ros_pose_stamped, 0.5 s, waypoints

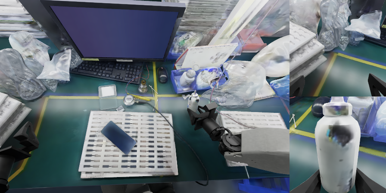R 323 -405 53, 86 -3 -51, -4 -100 0, 46. L 444 251 195, 93 0 -37, 0 -100 -1, 89. Base. Camera 264 -91 597, 34 -19 -92, -36 -93 6
right_pose: {position: {x: 0.3225, y: -0.4049, z: 0.0527}, orientation: {x: 0.868, y: -0.015, z: 0.496, w: 0.010}}
right_gripper: {position: 0.0459}
left_pose: {position: {x: 0.4439, y: 0.2513, z: 0.1950}, orientation: {x: -0.829, y: 0.003, z: -0.559, w: 0.004}}
left_gripper: {position: 0.0893}
base: {forward: 0.0000, left: 0.0000, turn_left: 0.000}

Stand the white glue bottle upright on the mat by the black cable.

right_pose: {position: {x: 0.3115, y: -0.4044, z: 0.0364}, orientation: {x: 0.838, y: -0.014, z: 0.546, w: 0.013}}
right_gripper: {position: 0.0351}
